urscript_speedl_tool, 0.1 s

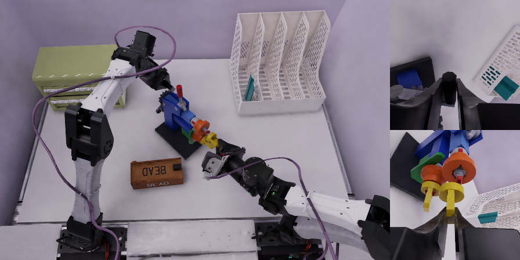R 92 783 413, -63 16 76, 37 -80 47, 9. L -90 798 664, 22 85 48, 62 -50 61, 18. Camera 952, 2 86 51, 100 -2 0

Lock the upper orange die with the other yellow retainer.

speedl(in_tool([0.002, 0.002, -0.006, -0.01, 0.02, -0.03]), a=5) # right
rq_move(255) # right
speedl(in_tool([0.000, 0.000, 0.000, 0.00, 0.00, 0.00]), a=5) # left
rq_move(255) # left
